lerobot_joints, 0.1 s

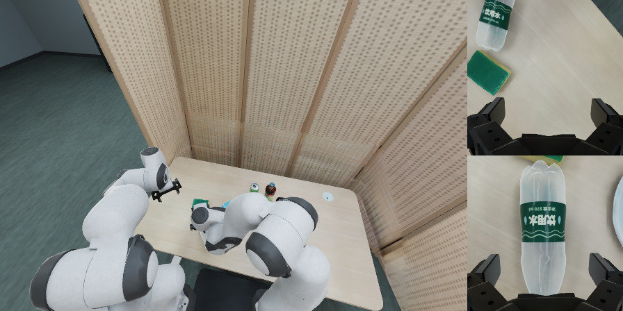R joints 31 8 16 -146 -42 165 23, 323 125 105, 26 8 -96, 31 -95 0, 85. L joints 17 -20 -8 -145 -4 123 112, 405 311 261, -4 -3 -100, -58 82 0, 85. Camera -99 -39 1129, 69 2 -72, 5 -100 2
{"right_j1.pos": 30.9, "right_j2.pos": 8.5, "right_j3.pos": 16.3, "right_j4.pos": -146.2, "right_j5.pos": -41.8, "right_j6.pos": 164.8, "right_j7.pos": 23.2, "right_grip.pos": 100, "left_j1.pos": 17.4, "left_j2.pos": -19.9, "left_j3.pos": -7.9, "left_j4.pos": -145.1, "left_j5.pos": -4.3, "left_j6.pos": 122.9, "left_j7.pos": 111.9, "left_grip.pos": 100}

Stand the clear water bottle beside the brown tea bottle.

{"right_j1.pos": 31.8, "right_j2.pos": 14.8, "right_j3.pos": 13.5, "right_j4.pos": -142.8, "right_j5.pos": -51.2, "right_j6.pos": 166.8, "right_j7.pos": 30.6, "right_grip.pos": 100, "left_j1.pos": 17.4, "left_j2.pos": -19.9, "left_j3.pos": -7.9, "left_j4.pos": -145.1, "left_j5.pos": -4.3, "left_j6.pos": 123.0, "left_j7.pos": 111.9, "left_grip.pos": 100}
